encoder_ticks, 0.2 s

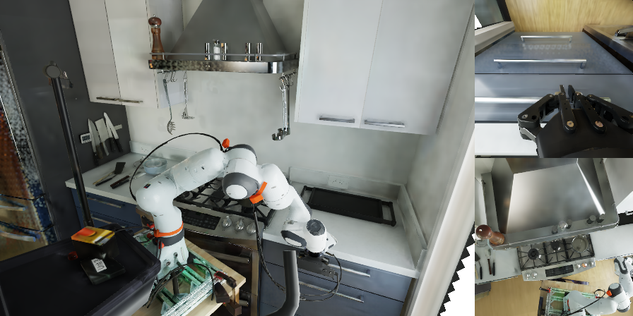R joints -71 56 25 -106 19 165 -94, 474 -441 -91, 40 13 -91, -32 95 0, 15. Camera -502 -835 857, 69 62 -38, 67 -74 0
1241,2683,2333,843,2262,3929,976,15

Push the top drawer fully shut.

1170,2636,2353,782,2258,3907,935,51
